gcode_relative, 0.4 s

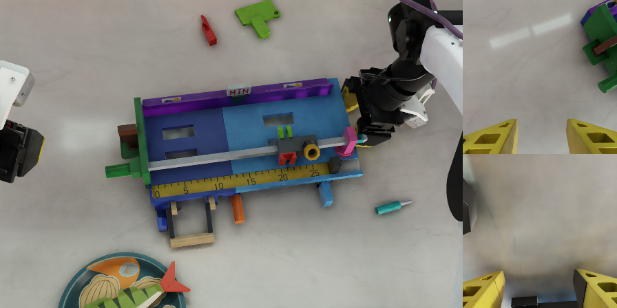R 433 -242 15, -6 36 -93, -99 -10 2, 50. L 327 245 180, 47 -17 -86, -34 -94 0, 35. Camera 3 2 859, 40 -5 -91, -3 -100 4

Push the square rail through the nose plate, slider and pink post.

T1 G91 G1 X-0.1 Y0.1 Z0.0 A-0.3 B-0.1 C-0.1 S49.6
T2 G91 G1 X0.0 Y0.0 Z0.0 A0.0 B0.0 C0.0 S36.0
